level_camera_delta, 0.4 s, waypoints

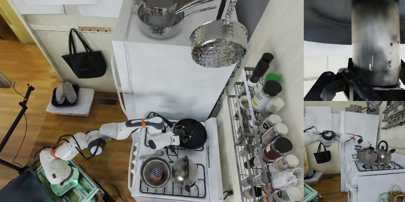R 284 1399 608, 81 37 44, -48 0 88, 64. Camera 1517, 0 85 53, 100 0 0

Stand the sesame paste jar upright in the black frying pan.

R499502499499500501519
